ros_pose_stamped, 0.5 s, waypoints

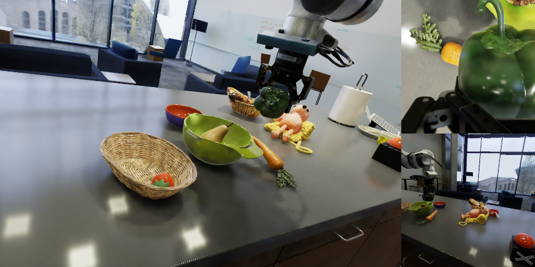R 457 95 176, 0 -2 -100, 92 39 -1, 73. Camera -6 574 314, 79 -47 -39, -41 -88 23
pose: {position: {x: 0.4570, y: 0.0949, z: 0.1756}, orientation: {x: 0.552, y: 0.833, z: -0.007, w: 0.004}}
gripper: {position: 0.0728}

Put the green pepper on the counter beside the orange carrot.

pose: {position: {x: 0.4707, y: -0.0109, z: 0.1557}, orientation: {x: 0.538, y: 0.843, z: -0.002, w: -0.003}}
gripper: {position: 0.0330}
